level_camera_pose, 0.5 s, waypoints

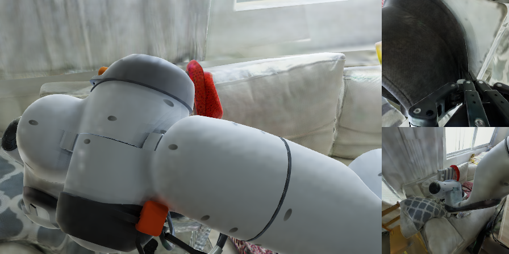R -203 837 800, 35 84 42, -81 49 -32, 4. Camera 1153, 0 63 77, 100 0 0
R449709450535584542419549468004

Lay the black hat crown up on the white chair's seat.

R449707449535584542419549468017
